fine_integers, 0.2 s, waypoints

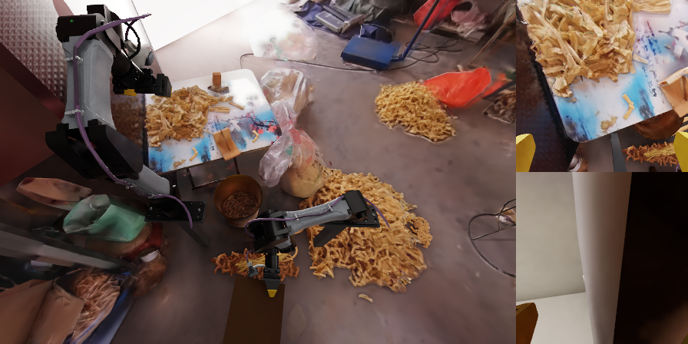R -237 -44 259, -98 4 -21, 21 0 -98, 86. L 273 355 779, 44 1 -90, -2 -100 -2, 93. Camera -262 3 1192, 52 2 -85, 3 -100 0
-23706,-4414,25949,-13774,-13371,10707,8590,27280,35467,77901,-30465,314,-7087,9300

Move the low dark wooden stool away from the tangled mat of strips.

-23171,-4246,25003,-14521,-13224,10384,8629,27275,35459,77905,-30469,313,-7089,9300
